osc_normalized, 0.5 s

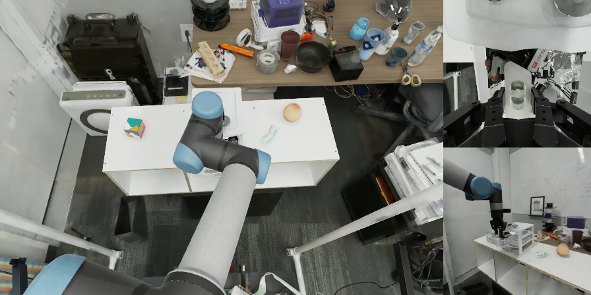R 559 -53 451, 0 0 -100, 5 -100 0, 32. Camera 158 -86 1303, 45 0 -89, -1 -100 0

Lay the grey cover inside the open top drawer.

[-0.001, 0.000, 0.032, -0.003, -0.010, 0.002, -0.11]
